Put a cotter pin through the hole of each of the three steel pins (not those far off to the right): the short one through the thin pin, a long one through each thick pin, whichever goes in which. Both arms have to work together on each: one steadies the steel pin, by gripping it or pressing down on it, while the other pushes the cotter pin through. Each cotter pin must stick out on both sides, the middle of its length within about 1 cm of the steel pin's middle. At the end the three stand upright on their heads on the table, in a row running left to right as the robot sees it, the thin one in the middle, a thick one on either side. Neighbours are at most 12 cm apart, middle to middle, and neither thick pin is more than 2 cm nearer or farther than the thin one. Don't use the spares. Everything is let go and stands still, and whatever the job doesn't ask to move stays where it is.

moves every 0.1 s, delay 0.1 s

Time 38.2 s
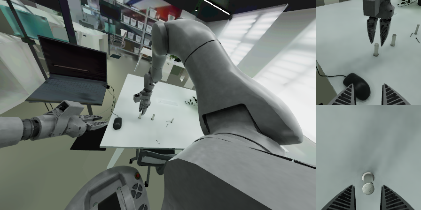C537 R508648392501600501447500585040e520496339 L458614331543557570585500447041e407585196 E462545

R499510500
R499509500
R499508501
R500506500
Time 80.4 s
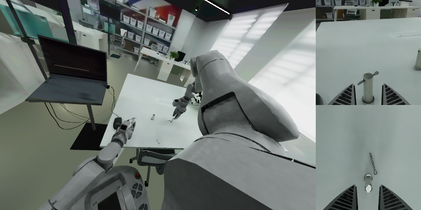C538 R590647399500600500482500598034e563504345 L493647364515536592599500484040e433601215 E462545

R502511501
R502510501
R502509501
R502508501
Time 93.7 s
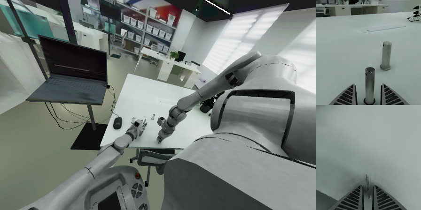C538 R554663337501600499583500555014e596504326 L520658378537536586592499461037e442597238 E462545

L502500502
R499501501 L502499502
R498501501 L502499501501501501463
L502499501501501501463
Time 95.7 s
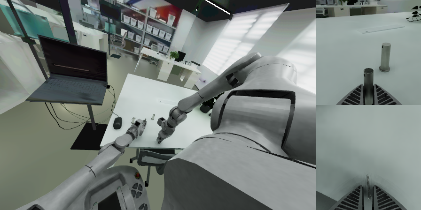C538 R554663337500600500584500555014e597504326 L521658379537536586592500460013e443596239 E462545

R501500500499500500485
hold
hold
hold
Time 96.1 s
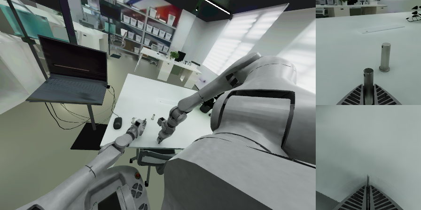C538 R554663337500600500584501555001e596504326 L521658379537536585592500460013e443596239 E462545

hold
R499480500
R499460500
R498469505
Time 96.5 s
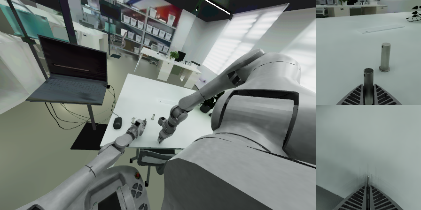C538 R555657336500600498584501554001e596500325 L521658379537536585592500460013e443596239 E462545

R498488507
hold
hold
hold
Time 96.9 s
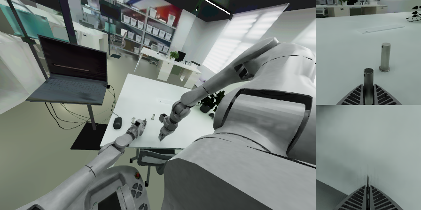C538 R554653337500600499584500555001e595494324 L521658379537536585592500460013e443596239 E462545

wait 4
R502499505501500499498e498498501
R509499520504498498498e491492505
R516497543508494498498e482484510
R520493564511490497498e471478514
R519489575511485496498e460475518
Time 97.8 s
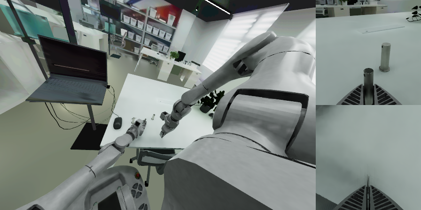C538 R559652351502600508580494560001e588489327 L521658379537536585592500460013e443596239 E462545

R509485579511479496498e450477521
R495483577509473497498e441480522
R477485565505467497498e434486521
R463490548501463496498e429494520
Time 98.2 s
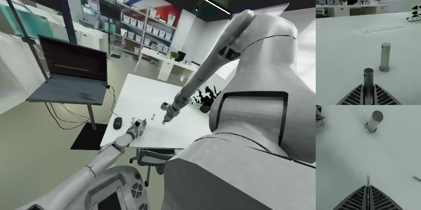C538 R557646380500598519553484583001e568482334 L521658379537536585592500460013e443596239 E462545

R453498527496462496498e428502516
R450505507493463496498e431509512
R453510492491465495498e438513508
R460512481490470495498e448515504
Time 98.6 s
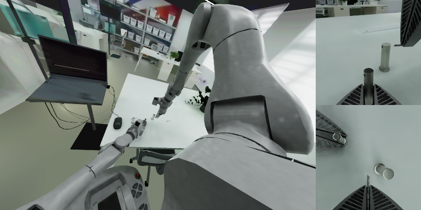C538 R539646384498600509505491599001e543483338 L521658379537536585592500460013e442596239 E462545

R471511480491477496498e461514502
R482509485494485497498e475510501
R490505493497493499498e489506501
R495503498
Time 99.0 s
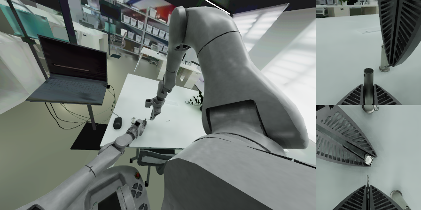C538 R532649378501600500484500599001e531486339 L521658379537536585592500460013e442596239 E462545

R496502499
R497501499
R497501498
R497501499
R498501499
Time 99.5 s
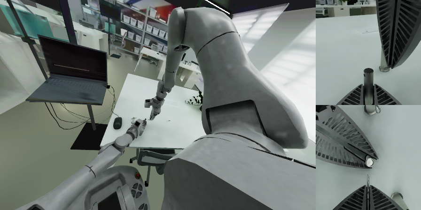C538 R532649378501600500483500599001e531487339 L521658379537536585592500460013e442596239 E462545

R498501499
hold
R498500500
R497500500
R497500500
R498500501
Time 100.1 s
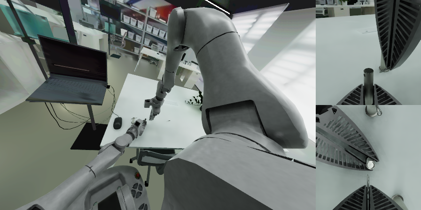C538 R531649378501600500482500598001e530487339 L521658379537536585592500460013e442596239 E462545

R498499501
R497499501
R498499502
R499499502
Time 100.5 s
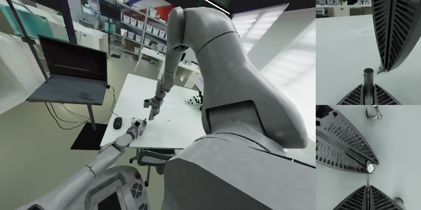C538 R529649378500600500482500598001e530487339 L521658379537536585592500460013e442596239 E462545

R500499502
hold
hold
hold
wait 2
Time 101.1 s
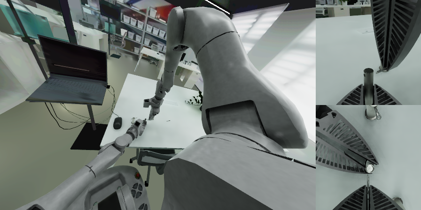C538 R529649378501600500482500598001e530487339 L521658379537536585592500460013e442596239 E462545

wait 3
R499500500
R498500500
R498500500
R499499500
hold
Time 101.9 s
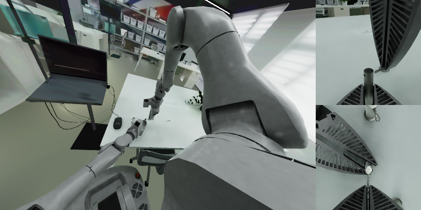C538 R529649378501600500483500598001e530487339 L521658379537536585592500460013e442596239 E462545

R499500500
hold
hold
R500501500
hold
hold
R499501499
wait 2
R499500499
hold
R499499500
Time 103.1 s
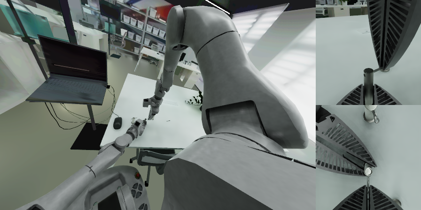C538 R528648378501600500482500598001e529487338 L521658379537536585592500460013e442596239 E462545

R499500500
R499500501
R499500501
R499501501e494501499
R499501500e493501499
R499500499
R498500499
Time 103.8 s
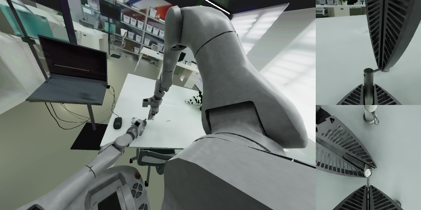C538 R528649378501600500482500598001e528487338 L521658379537536585592500460013e442596239 E462545

R498500500
R497499500
R496500500
R495500500
R497500500
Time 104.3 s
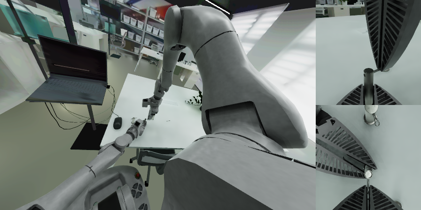C538 R526649378501600500482500598001e527487338 L521658379537536585592500460013e442596239 E462545

R498500500
R497500500
R497499500
R497499500
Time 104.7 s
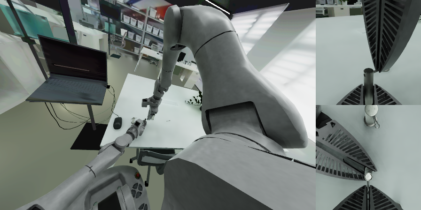C538 R526649378501600500482500598001e527487338 L521658379537536585592500460013e442596239 E462545

R496500500
R497500500
hold
hold
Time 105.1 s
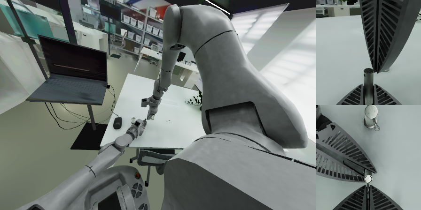C538 R525649378501600500482500598001e527487338 L521658379537536585592500460013e442596239 E462545

hold
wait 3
R500500500500500501514
R501500500500500501510
R507501501500500500508
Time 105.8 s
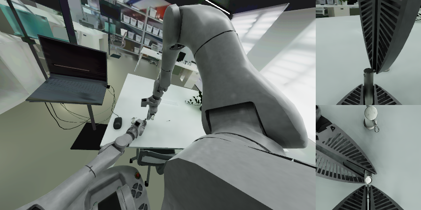C538 R525649378500600500483500599010e527487338 L521658379537536585592500460013e442596239 E462545

R512502502
R514504503
R514505503
R515505502
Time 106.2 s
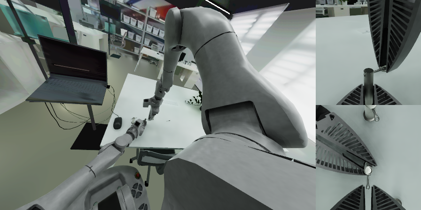C538 R530649379501600500483500598010e529487339 L521658379537536585592500460013e442596239 E462545

R510503501
R504502500
hold
R500501500500500500489
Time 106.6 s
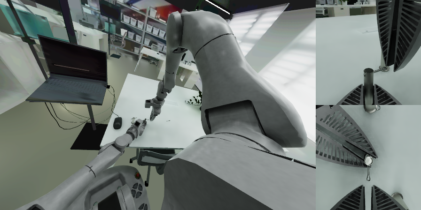C538 R532650379501600500483500599010e530488339 L521658379537536585592500460013e442596239 E462545

R500500500500500500489
R497500500
R494501499
R491501499
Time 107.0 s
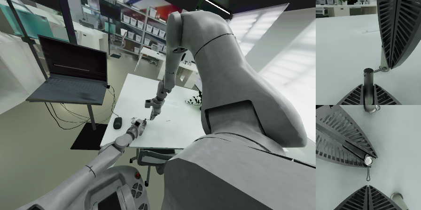C538 R531650379500600500483500598000e529488339 L521658379537536585592500460013e442596239 E462545

R492500499
R494500498
R494500499
R495500499
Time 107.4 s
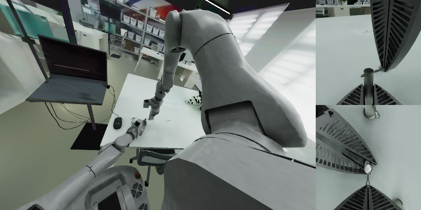C538 R529650379500600500483500598000e528488339 L521658379537536585592500460013e442596239 E462545

R496500499
R496500499
R496500499
R500493500
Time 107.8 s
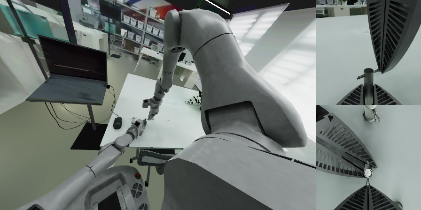C538 R528650378500600500483500598000e528487339 L521658379537536585592500460013e442596239 E462545

R503487500
R503480501500500500540
R501476501500500500540
R499484501500500500530
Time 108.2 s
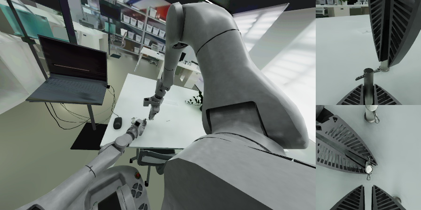C538 R528644378501600500483501599033e528484337 L521658379537536585592500460013e442596239 E462545

R499493501501500500508
hold
hold
hold
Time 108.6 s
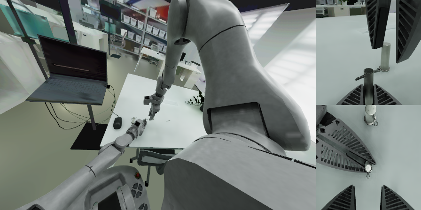C538 R528642378500600500483500599040e528482336 L521658379537536585592500460013e442596239 E462545

hold
L500500500500500500530
L500500500500500500530
L497498495500500500524
L495496489500500500505
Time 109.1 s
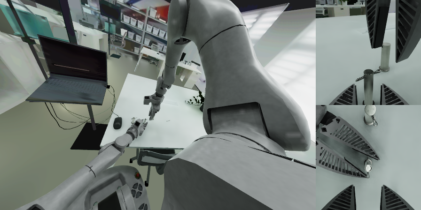C538 R528642378500600500483500599040e528482336 L521656379538535586592500460039e442597238 E462545

L493499486
L492500487
L492500488
L493500489
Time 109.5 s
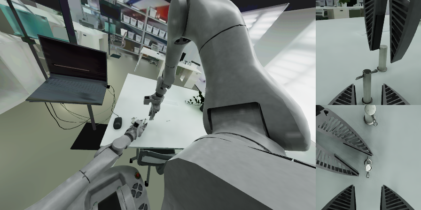C538 R528642378501600500483500599040e528482336 L519654374538535586591500459040e439598234 E462545

L495501492
L493487488
L490472483
L492481487
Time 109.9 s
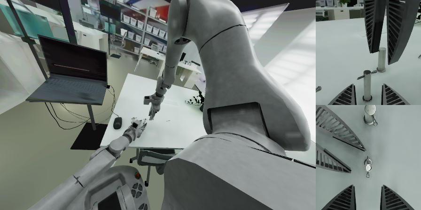C538 R528642378501600500483500599040e528482336 L517647369538535586592500460040e436599230 E462545

L496498494
L498504498
L499503499
L499503499
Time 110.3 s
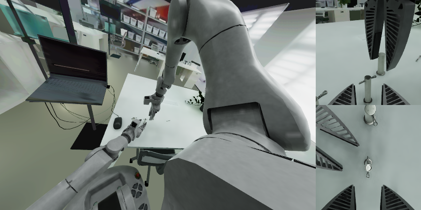C538 R528642378501600500483500599040e528482336 L516646368538536586592500460040e433599227 E462545

L499503499
L499502500
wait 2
R506502512499501501500e501508505
R522505537e502523514
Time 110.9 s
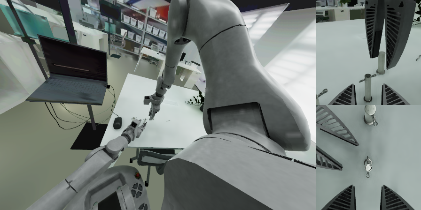C538 R530642380501600500483500599040e529484337 L516647368537536585592500460040e433599227 E462545

R533506553e503535519
R527507540500498500500e502531516
R511507515e500517508
R501504501
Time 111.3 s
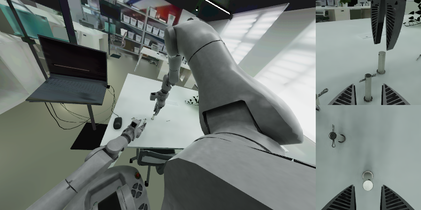C538 R540643396501600501483499599040e529492341 L516647368537536585592500460040e433599227 E462545

R499502499
hold
hold
hold
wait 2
